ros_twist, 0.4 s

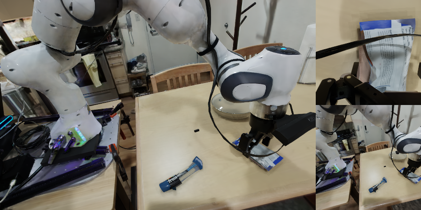R 631 -274 21, 0 0 -100, -97 -26 0, 88. Camera 304 -588 494, 6 84 -54, 97 -17 -16

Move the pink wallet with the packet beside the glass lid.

twist: {linear: {x: 0.007, y: 0.001, z: -0.021}, angular: {x: 0.00, y: 0.00, z: 0.00}}
gripper: {position: 0.088}
